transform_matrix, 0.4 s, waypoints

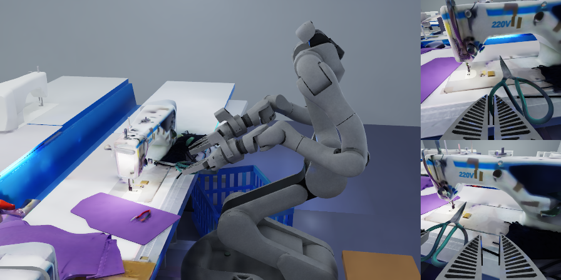R 436 -32 97, 86 21 -47, 25 -97 2, 31. L 435 129 69, 87 -9 -49, -13 -99 -5, 7. Camera 110 1778 810, 13 -93 -34, -99 -14 0
right matrix: 0.452 0.249 0.857 0.436 0.132 -0.968 0.212 -0.032 0.882 0.017 -0.470 0.097; gripper: 0.031
left matrix: 0.482 -0.130 0.866 0.435 -0.111 -0.990 -0.088 0.129 0.869 -0.054 -0.492 0.069; gripper: 0.007

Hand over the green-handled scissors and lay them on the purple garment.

right matrix: 0.498 0.095 0.862 0.464 0.054 -0.995 0.078 -0.184 0.866 0.008 -0.501 0.094; gripper: 0.046
left matrix: 0.510 -0.360 0.782 0.423 -0.237 -0.932 -0.274 0.260 0.827 -0.046 -0.560 0.062; gripper: 0.000
